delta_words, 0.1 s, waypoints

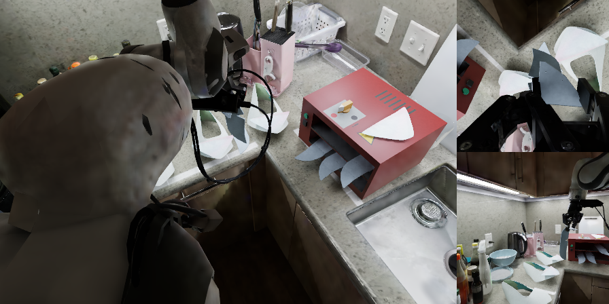R -64 541 567, 9 97 24, -97 3 23, 44. Camera 862, -8 79 61, 99 10 0

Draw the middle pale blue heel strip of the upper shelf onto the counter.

R left 43 down 10 away 15 ccw 9 close 39
